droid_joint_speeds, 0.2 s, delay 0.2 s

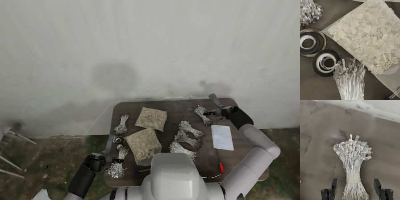R joints 98 55 -124 -64 96 31 12, 619 -386 118, 55 16 -82, 28 -96 0, 65. L joints 65 64 -51 -133 -85 62 2, 274 306 107, 32 -29 -90, -32 -93 19, 31. Camera -91 80 1185, 63 0 -78, -3 -100 -3

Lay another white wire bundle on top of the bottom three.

[0.00, 0.00, 0.00, 0.00, 0.00, 0.00, 0.00, 0.07, -0.01, 0.05, 0.00, 0.03, -0.11, -0.04, 0.04, 1.00]
